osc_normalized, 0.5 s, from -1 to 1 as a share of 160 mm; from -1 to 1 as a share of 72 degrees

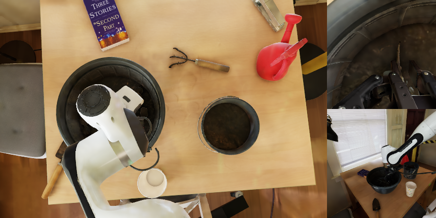R 622 -23 79, -17 7 -98, 37 93 0, 22. Camera 549 -159 947, 9 0 -100, -46 -89 -4

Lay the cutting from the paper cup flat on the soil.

[0.003, 0.002, 0.112, 0.000, 0.000, 0.000, 0.51]
